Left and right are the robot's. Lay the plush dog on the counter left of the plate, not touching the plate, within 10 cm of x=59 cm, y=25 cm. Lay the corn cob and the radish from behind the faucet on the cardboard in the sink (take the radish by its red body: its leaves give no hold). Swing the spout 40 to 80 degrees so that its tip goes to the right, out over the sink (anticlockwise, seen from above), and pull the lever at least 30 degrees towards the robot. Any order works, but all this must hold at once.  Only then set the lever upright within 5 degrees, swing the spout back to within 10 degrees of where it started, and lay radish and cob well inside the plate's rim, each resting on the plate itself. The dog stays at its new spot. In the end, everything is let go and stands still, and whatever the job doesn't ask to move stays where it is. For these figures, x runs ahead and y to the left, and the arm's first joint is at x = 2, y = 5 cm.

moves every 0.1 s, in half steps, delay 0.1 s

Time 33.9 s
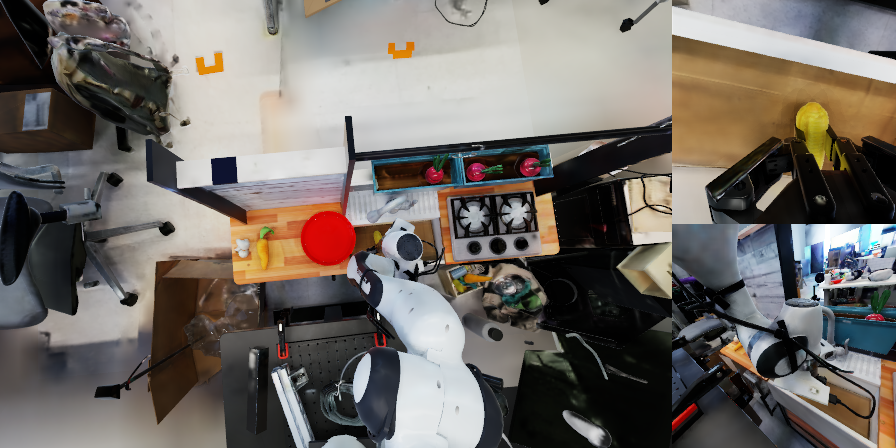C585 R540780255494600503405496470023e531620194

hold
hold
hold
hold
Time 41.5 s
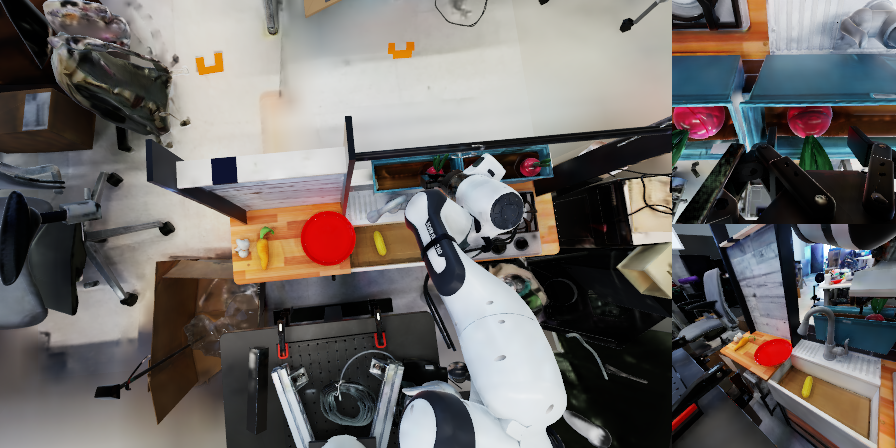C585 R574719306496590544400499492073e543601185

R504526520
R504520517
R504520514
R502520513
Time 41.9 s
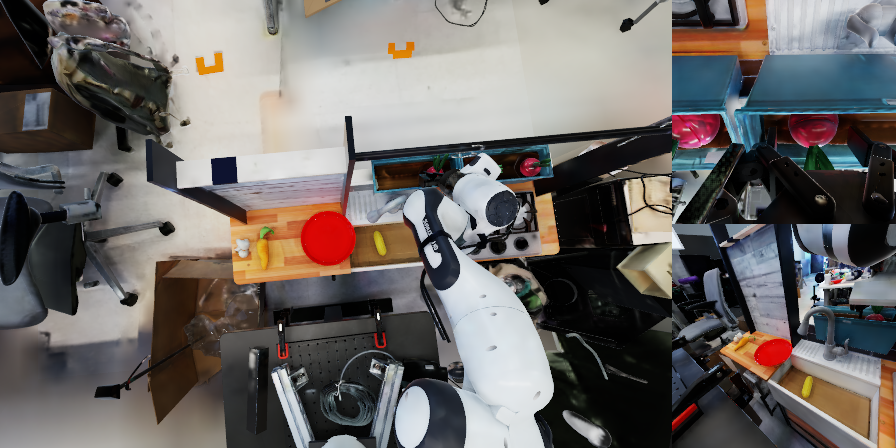C585 R574723308496589544400499492073e543607187

R504520511
R502516510
R503510508
R503504508
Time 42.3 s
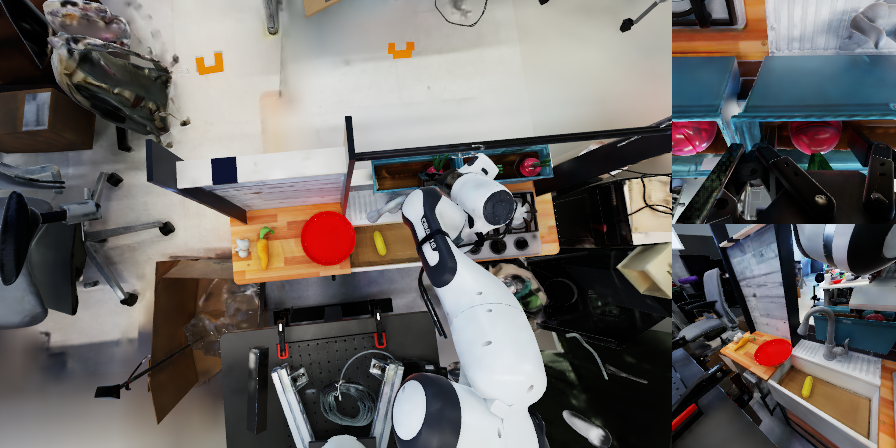C585 R574725308496589544400499492073e543609187

R503502505
R503500505
R503502503
hold
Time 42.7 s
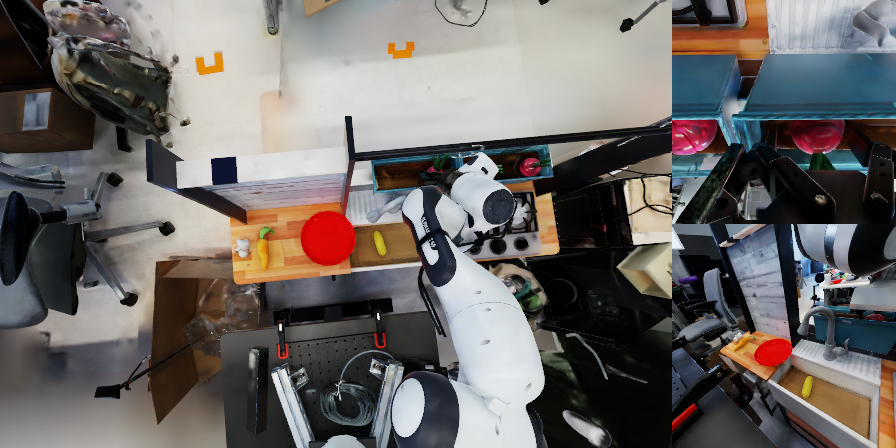C585 R575725309496589545400500492073e542610187

hold
hold
hold
hold
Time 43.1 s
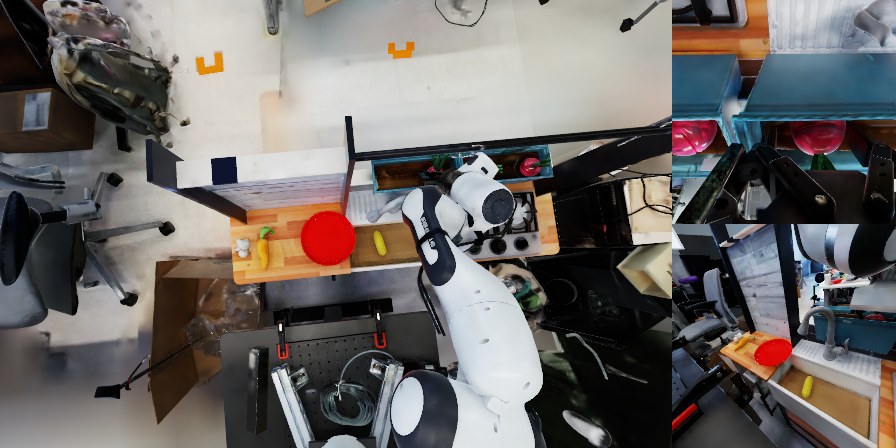C585 R575726309496589544400500491073e542610188

hold
R497500495
R494500489
R492500488
R492500488
R495500488
R495498488
R496498489
R495496490
R498492493
R500490494
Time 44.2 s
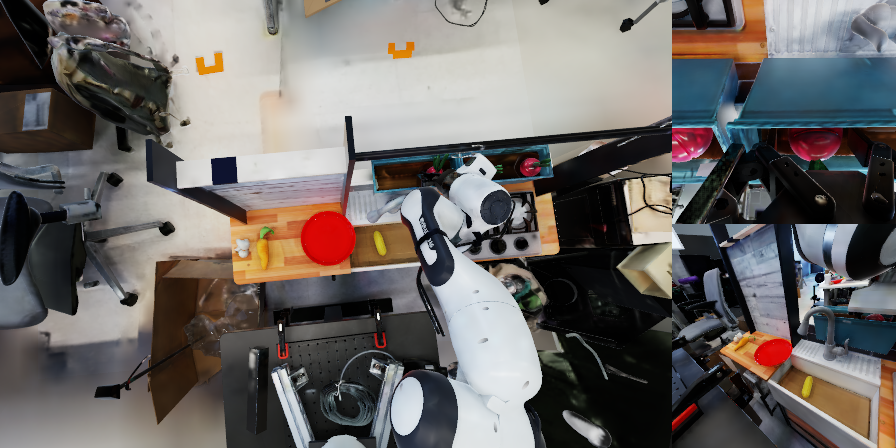C585 R574727308496590544400500491073e542610187

R501490496
R501492496
R503496497
hold
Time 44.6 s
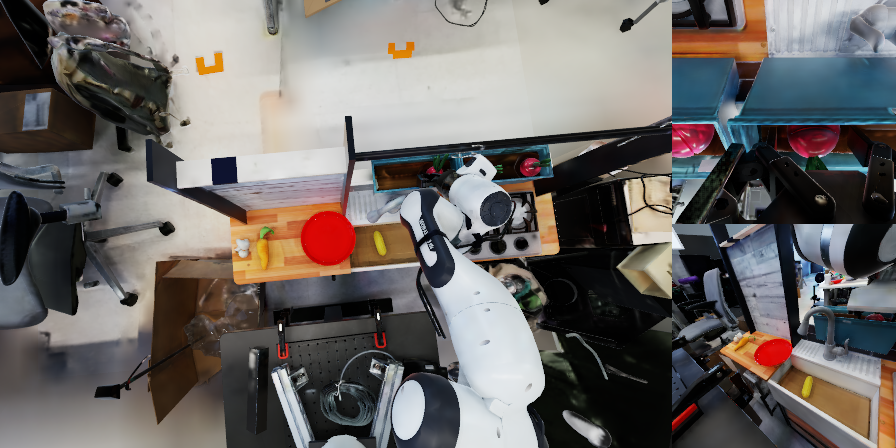C585 R574725308496589544400500491073e542608187

hold
hold
R497502503
R499502504
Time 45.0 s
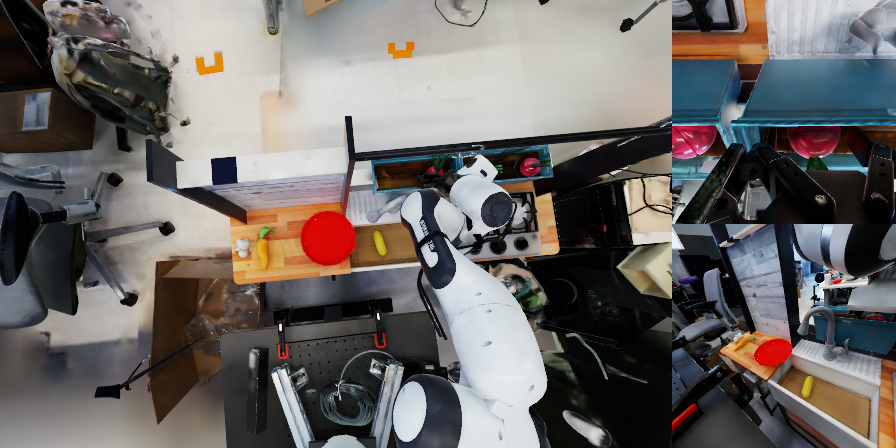C585 R574725307496590544400500492073e543608187

R499502504
R499502504
R499502504
R499502504
R499502504
R499502504
R499502504
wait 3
R500502503501500498460
R500502503501500498460
R500502503501500498460
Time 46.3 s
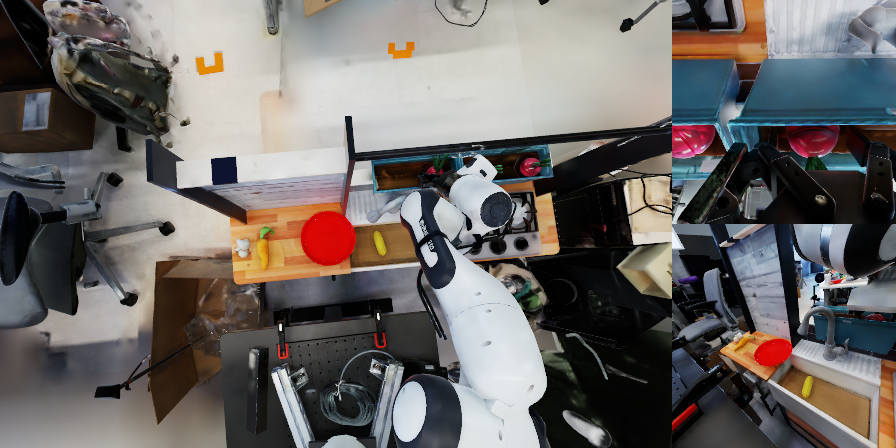C585 R574725308496589545400500492061e543608187

R502502501500500500460
R502500501500500500460
R500500500500500500460
R500500500500500500460
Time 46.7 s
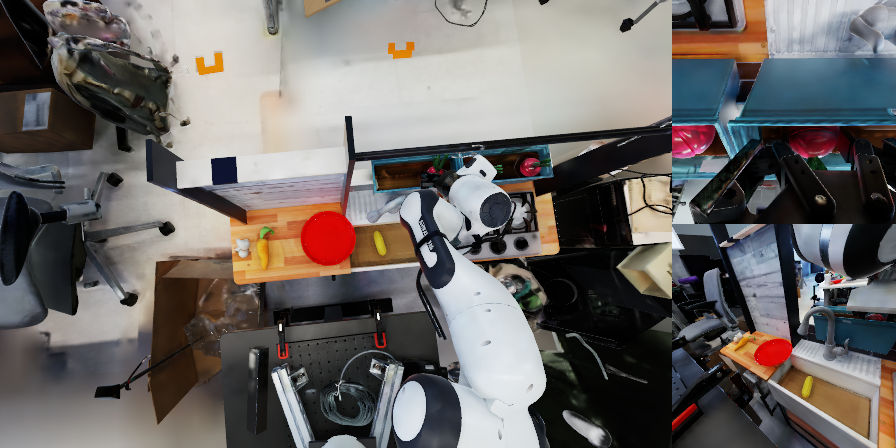C585 R574725308496589545400500492050e543608187

R500500500500500500460
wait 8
R501480498
R501462496
R502424486
R500390473
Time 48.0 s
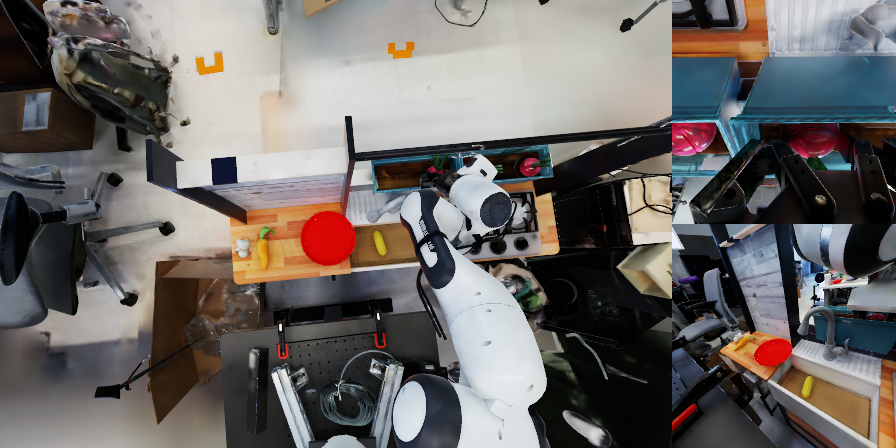C585 R574724308497589545400501492050e543607187

R496406438494500500490
R492434403487500502490
R488468373485500503490
R489486385486500504490
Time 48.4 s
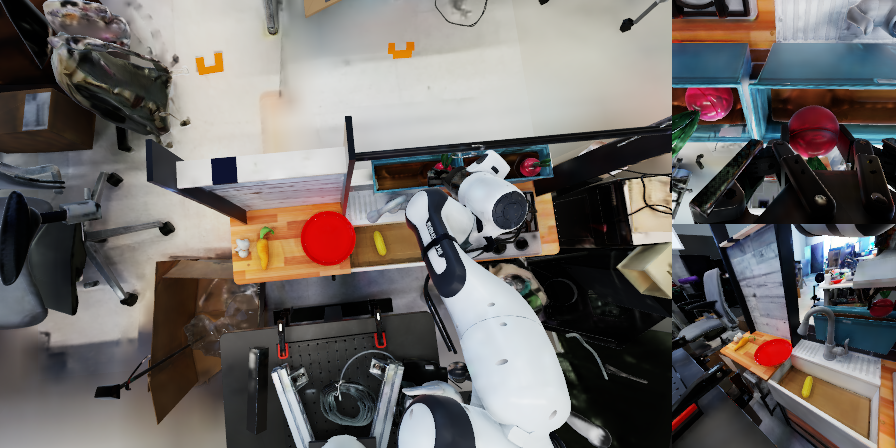C585 R576713304498589545400502492050e543597184

R487498383486500501490
R484506381486500501490
R483520364483498501490
R487522375483498501490
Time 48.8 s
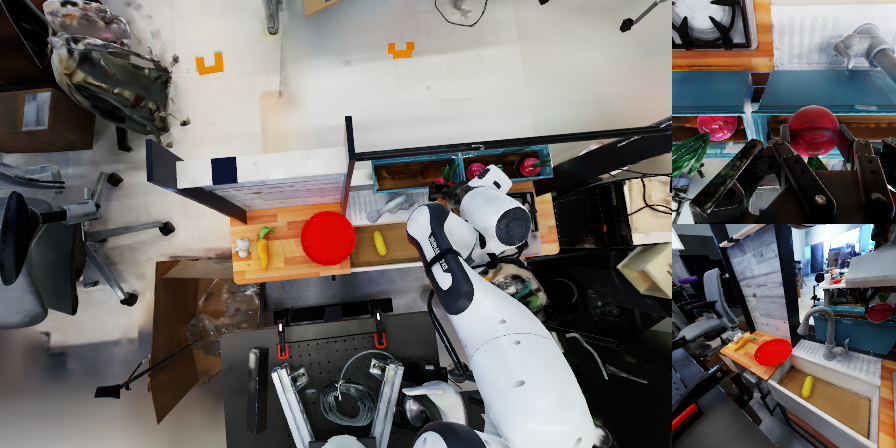C585 R575712294498591542400502493050e544589180

R482540371482498503490
R480546379483498501490
R479544387486498498490
R485528407487496497490
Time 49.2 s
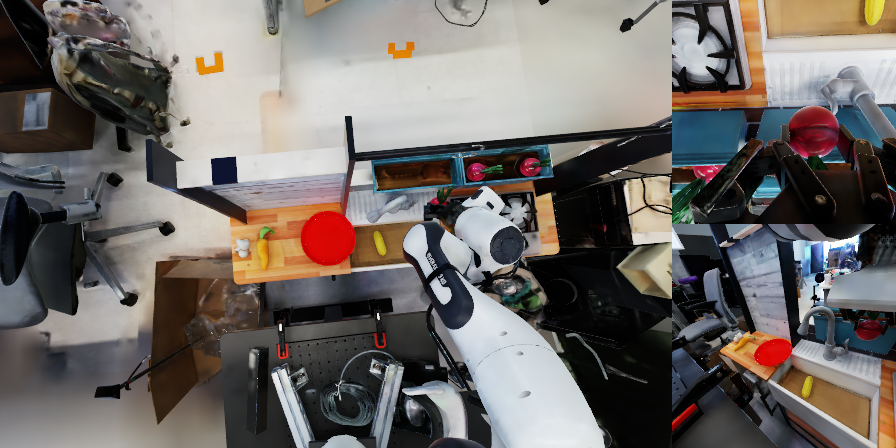C585 R572721280497594535400499493050e544587178

R483532416488496495490
R480540422488496495490
R475550422488496495490
R477544435488496495490
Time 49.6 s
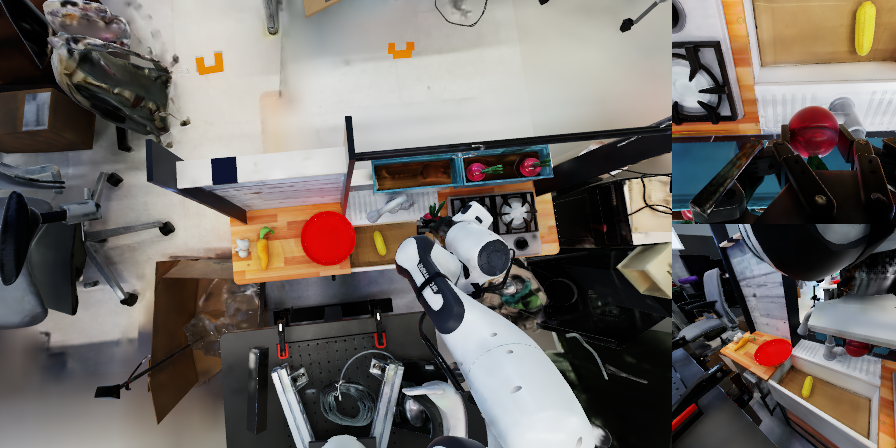C585 R569729271497595530400499493050e544587179

R482556445490498496490
R487566451490500496490
R488578453490500496490
R493568459493502496490
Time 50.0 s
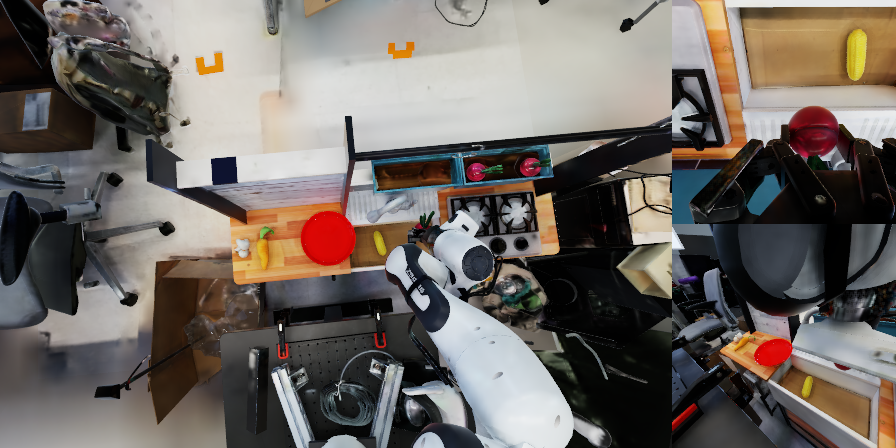C585 R565738265497597526400499491050e543590181

R498574472
R503578484
R508588491
R511576496
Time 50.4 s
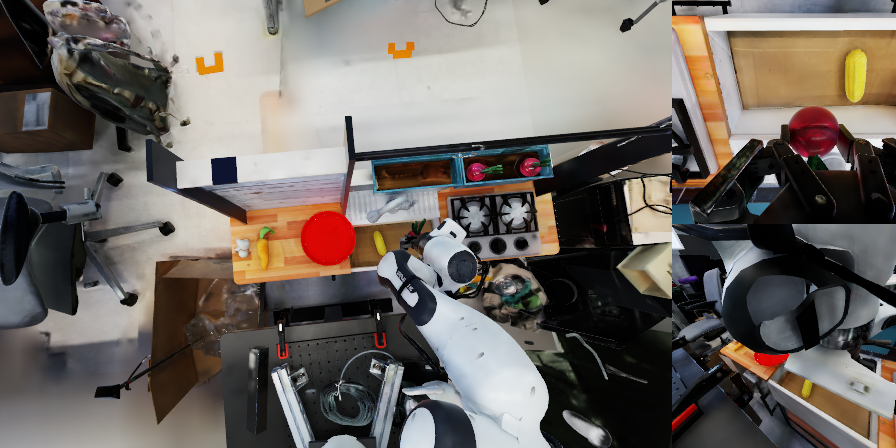C585 R563750261497597524400499491050e543598184

R514580499
R516582503
R516582503
R516568503
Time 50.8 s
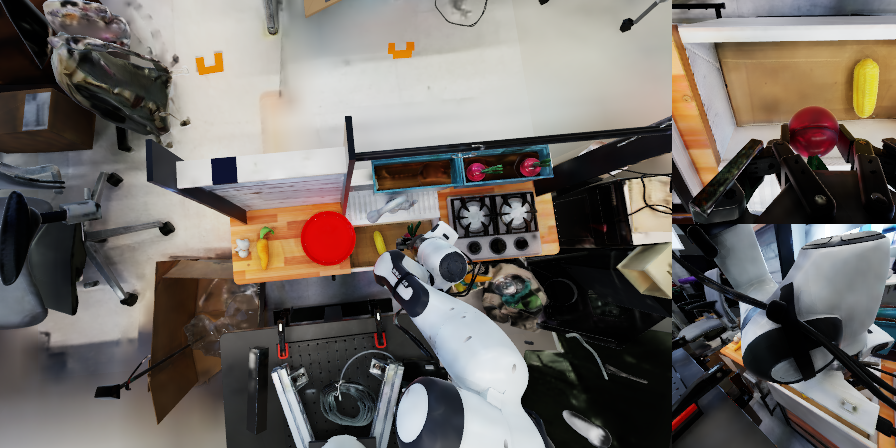C585 R563761261497597524400499492050e544608186

R516560503
R517552504
R516544506
R516538503
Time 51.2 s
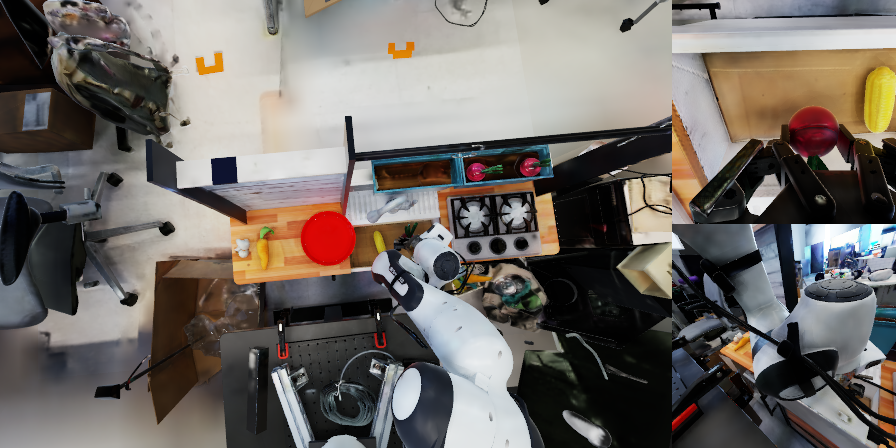C585 R563769261497597524400498493050e544615187

R514532502
R516522500
R516518500
R516516500
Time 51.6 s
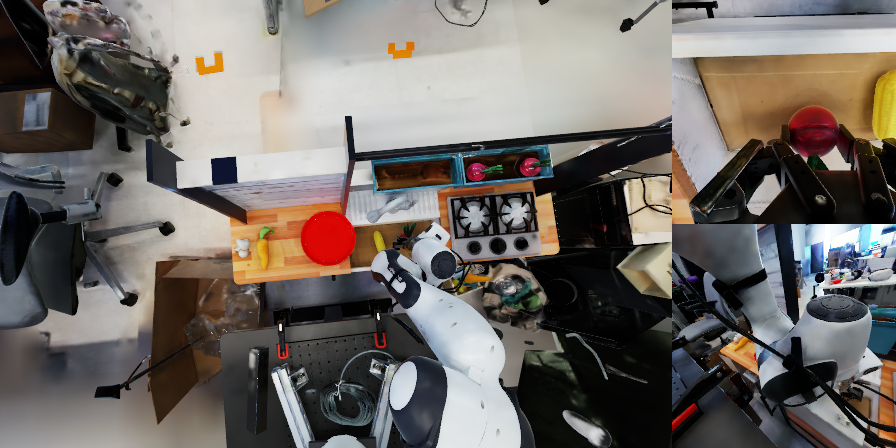C585 R563774261497597524400499493050e544620188

R514518499
R513520498
R513516498
R514512496
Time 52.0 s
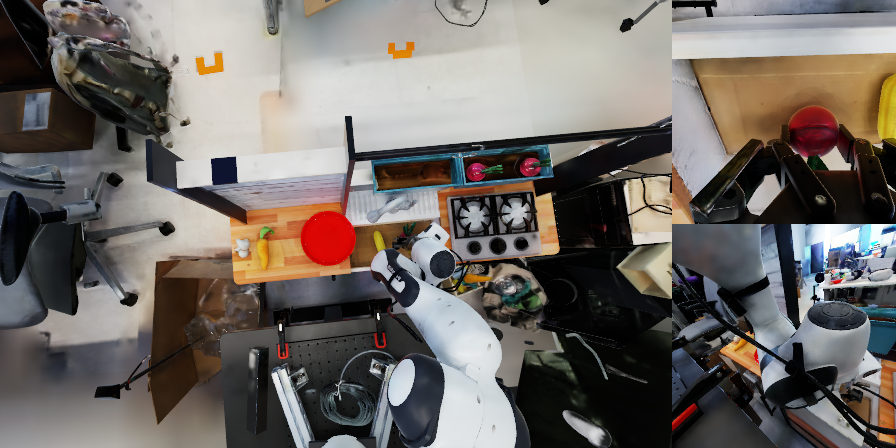C585 R563776262497597524400499493050e544623188

R514506496
R514502496
R512500495
R512500495
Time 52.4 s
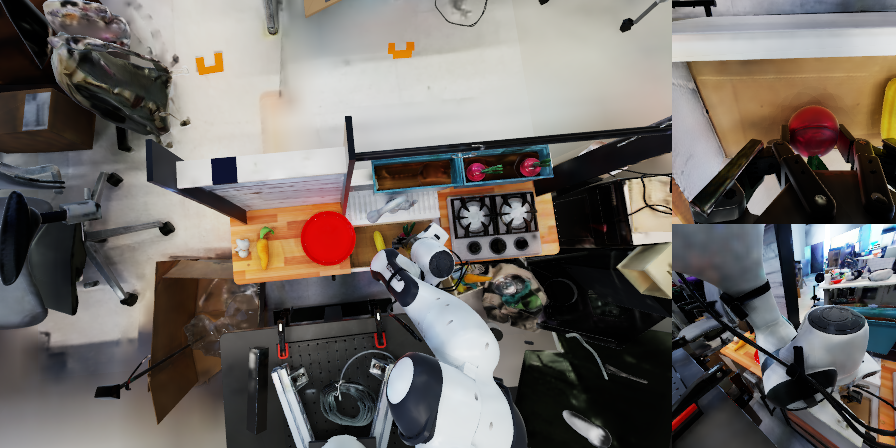C585 R563777262497597524400499493050e544624188

R510500495
R505498497
hold
hold
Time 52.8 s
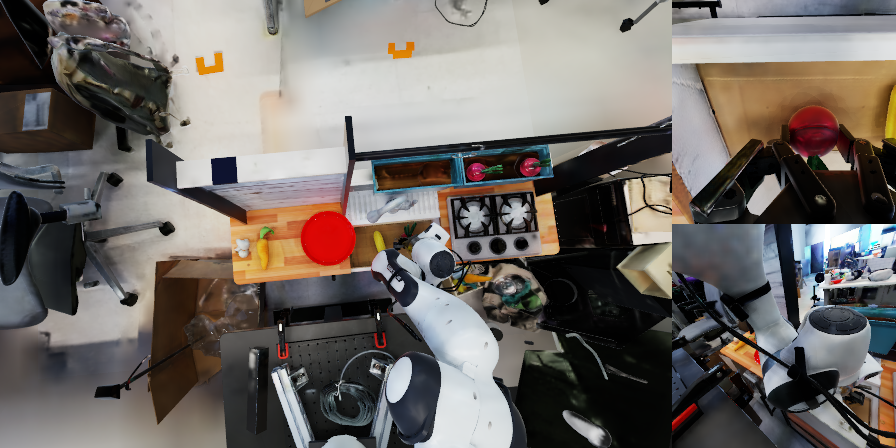C585 R564777261498597524400500492050e543624188

hold
R500498500500500500518
R500498500500500500518
R500498500500500500518
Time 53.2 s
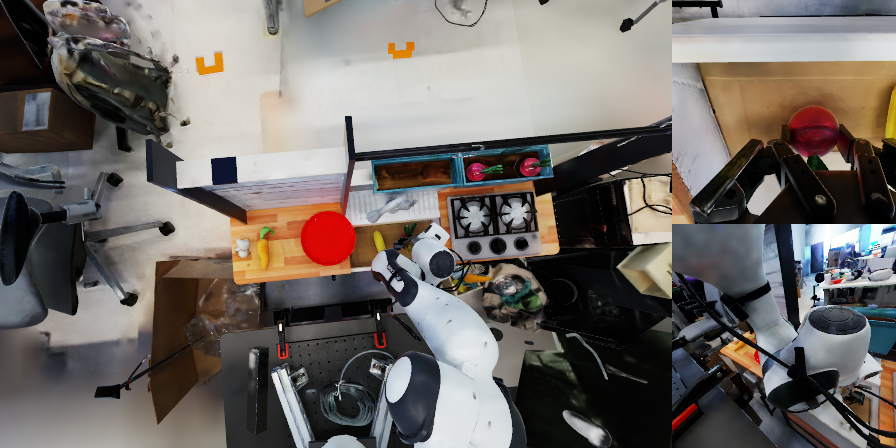C585 R565777261499597524400500492056e543624188

R500498500500500500512
hold
hold
hold
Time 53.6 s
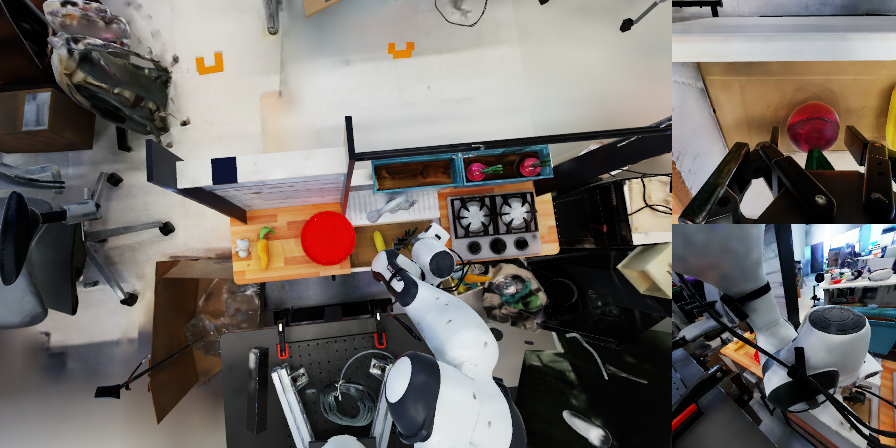C585 R565777262499597524400501492068e543623188

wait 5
R500480497
R500462497
R498428493
R495400488
R486368483
R480348477
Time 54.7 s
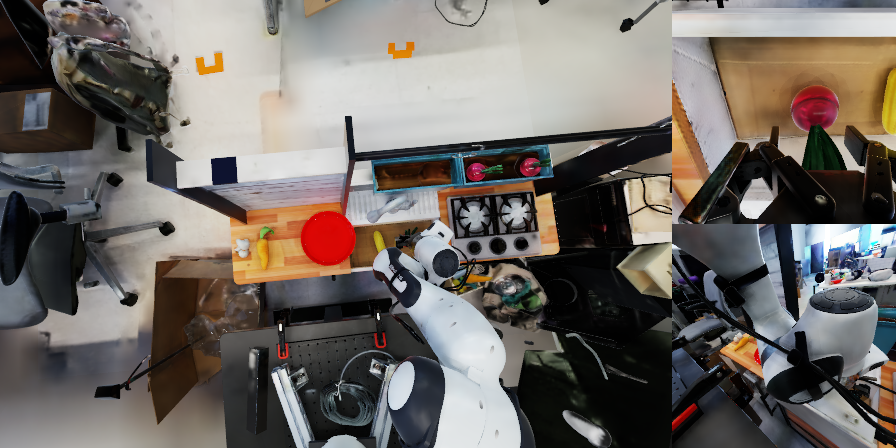C585 R566769264500597525400502491068e543617188

R464344474495518512500
R450350470494534519500
R431358469492546525500
R419364472492550528500
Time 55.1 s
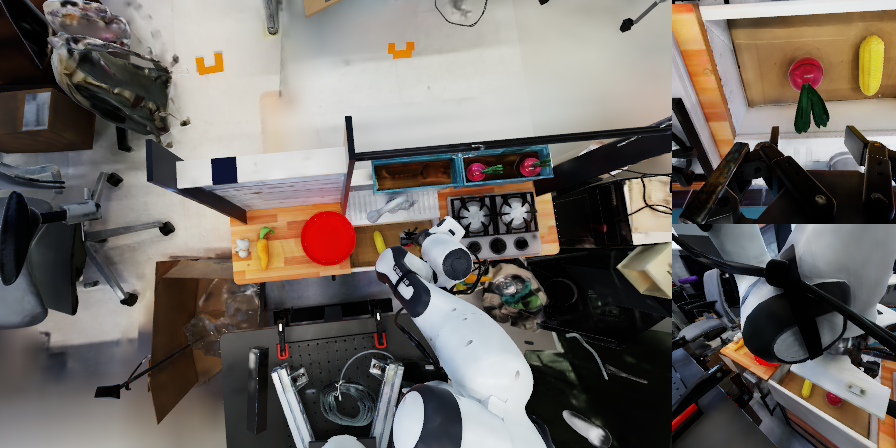C585 R564746265499596527400499502068e540596185

R412368474491552529500
R410368475492552530500
R413366478492552530500
R415364479494552529500
